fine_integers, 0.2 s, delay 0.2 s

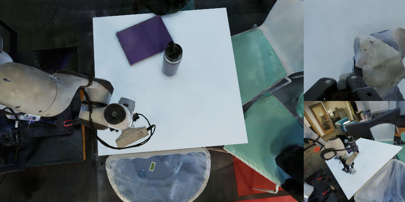R 421 -158 74, 1 -2 -100, -95 -32 0, 47. Camera 529 -256 1116, 3 18 -98, 99 -12 0
42126,-15811,7385,25405,-18305,329,4656

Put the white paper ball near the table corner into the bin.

43604,-21102,7314,24760,-19242,7,707
